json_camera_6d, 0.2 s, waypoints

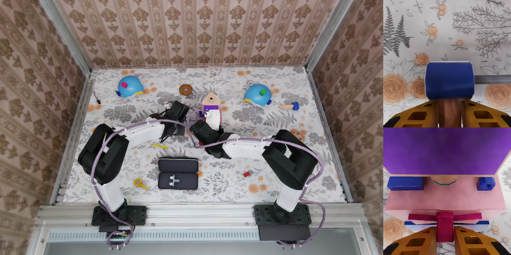R 78 -1 1007, 2 -38 92, 100 0 -3, 14. L -76 -2 1039, 3 -2 100, 100 1 -3, 18. Camera 958, -3 -49 -87
{"right": {"position": [0.078, -0.001, 1.007], "rotation": [-0.010, -0.925, -0.380, 1.000, 0.000, -0.025], "gripper": 0.014}, "left": {"position": [-0.076, -0.002, 1.039], "rotation": [0.008, -1.000, -0.024, 0.999, 0.009, -0.031], "gripper": 0.018}}

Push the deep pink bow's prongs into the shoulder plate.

{"right": {"position": [0.078, -0.001, 1.007], "rotation": [-0.010, -0.925, -0.379, 1.000, -0.001, -0.025], "gripper": 0.000}, "left": {"position": [-0.076, -0.002, 1.039], "rotation": [0.008, -1.000, -0.025, 0.999, 0.008, -0.033], "gripper": 0.000}}
